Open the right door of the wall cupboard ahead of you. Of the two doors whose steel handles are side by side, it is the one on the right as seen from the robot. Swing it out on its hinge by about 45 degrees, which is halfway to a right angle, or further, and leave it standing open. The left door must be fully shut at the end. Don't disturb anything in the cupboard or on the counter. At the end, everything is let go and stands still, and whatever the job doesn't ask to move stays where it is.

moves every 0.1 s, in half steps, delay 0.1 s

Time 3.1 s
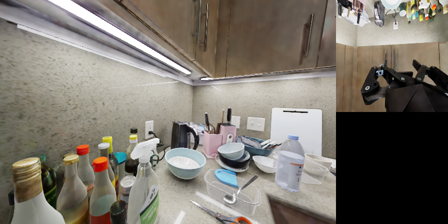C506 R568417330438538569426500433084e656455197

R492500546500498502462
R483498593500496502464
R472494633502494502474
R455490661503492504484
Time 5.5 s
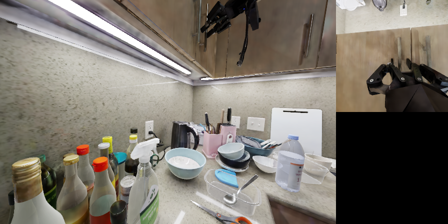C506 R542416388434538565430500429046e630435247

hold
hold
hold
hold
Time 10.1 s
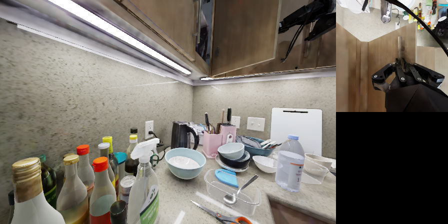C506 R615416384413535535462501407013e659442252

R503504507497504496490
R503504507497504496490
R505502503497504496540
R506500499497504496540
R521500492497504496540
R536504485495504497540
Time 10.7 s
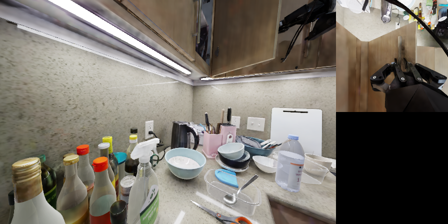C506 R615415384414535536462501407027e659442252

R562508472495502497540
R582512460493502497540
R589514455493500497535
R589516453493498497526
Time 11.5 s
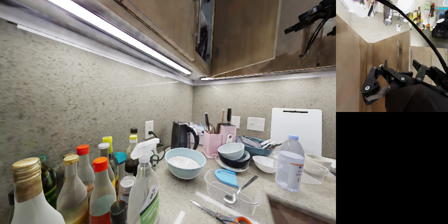C506 R632413378414535538460502408084e663444248

R510520486493498495500
R508520486493498495500
R508520486493498495500
R508518486493498495500
R508514488495498497500
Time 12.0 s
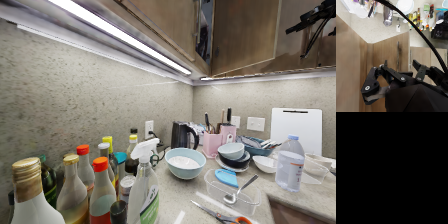C506 R632414377414536537461502408084e664444248

R506508491
R505502493
R501500496
hold
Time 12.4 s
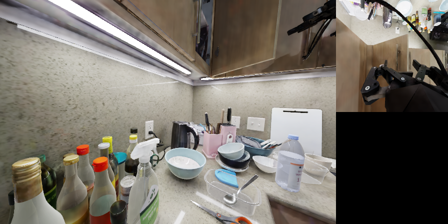C506 R634416376415537536461501408084e665445248

R496498501
R494500501
R494500501
R496500501
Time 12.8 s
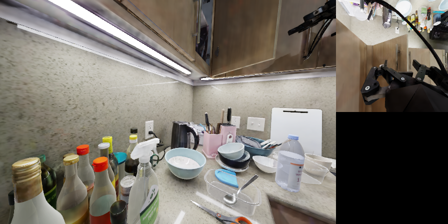C506 R634416376415537536461500408084e665445248

hold
hold
hold
hold
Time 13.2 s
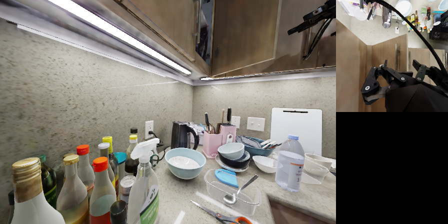C506 R633416376415537536461500408084e665445248

hold
hold
hold
hold
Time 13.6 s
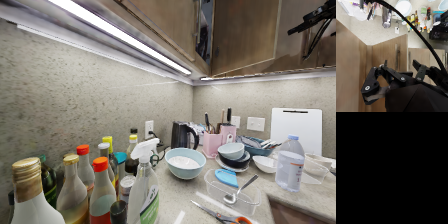C506 R633416376415537536461500408084e665445248

hold
hold
hold
hold
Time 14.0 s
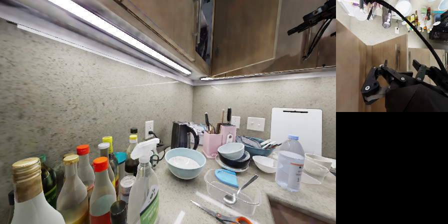C506 R633416376414537536461500408084e665445248

hold
hold
hold
hold
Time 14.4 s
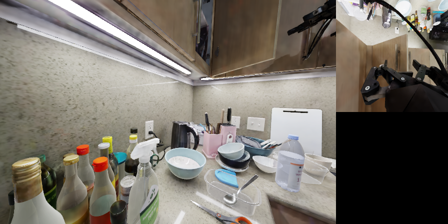C506 R633416376414537536461500408084e665445248

done
